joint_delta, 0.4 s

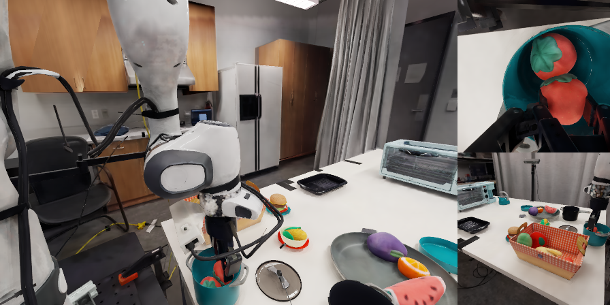R joints 0 12 -1 -167 16 179 -4, 322 -32 59, 0 0 -100, 24 97 0, 39. Camera 120 -323 440, 60 76 -26, 78 -63 -3

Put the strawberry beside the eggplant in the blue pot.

R499501501501500500500514
